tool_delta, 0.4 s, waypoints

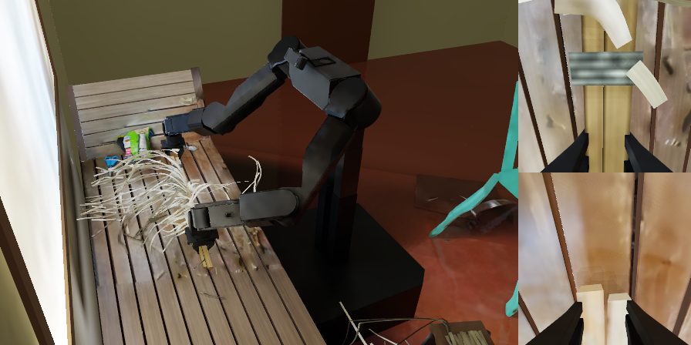R -376 1196 1850, -1 100 0, 96 1 28, 36. L -190 1148 1219, -5 99 14, 96 1 28, 26. Base. Camera 1216, 0 56 83, 100 0 0

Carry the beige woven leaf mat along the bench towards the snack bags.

R501499499500500500517 L500502501499500499517 B500500500
